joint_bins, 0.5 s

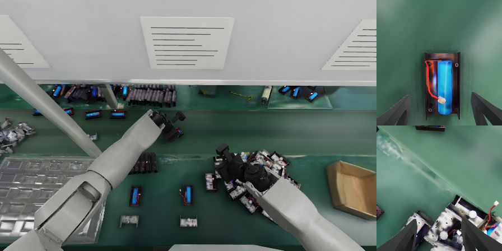R joints 10 -34 33 113 -21 -45 1, 409 -76 133, 49 41 -77, 64 -77 0, 48. L joints 25 25 -44 -66 -2 43 39, 607 135 20, 20 -27 -94, -81 -59 0, 69. Torso joints -240. Base. Head 0 60. Camera 163 62 878, 49 -1 -87, 0 -100 1

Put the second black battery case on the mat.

128 128 128 128 128 128 128 142 130 121 126 144 127 119 125 199 128 128 128 128 128 128
